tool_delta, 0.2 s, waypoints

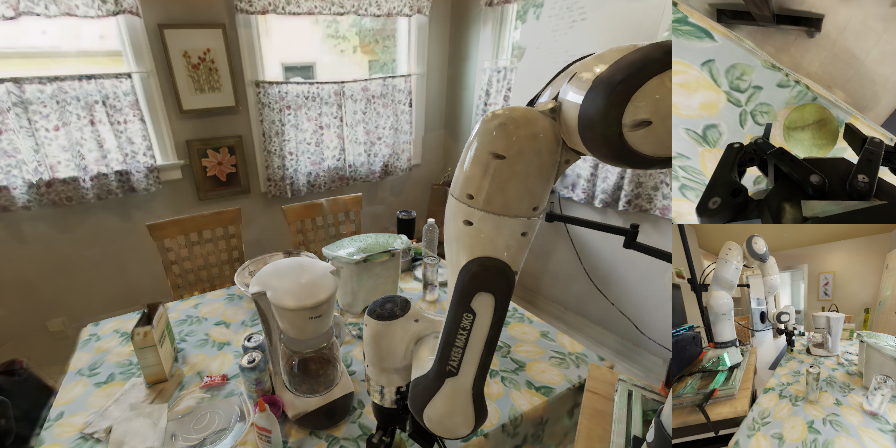R 69 665 429, 1 100 0, -58 1 -81, 88. Camera 702, -2 38 93, 100 6 0

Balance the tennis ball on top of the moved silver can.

R499487490499499499470
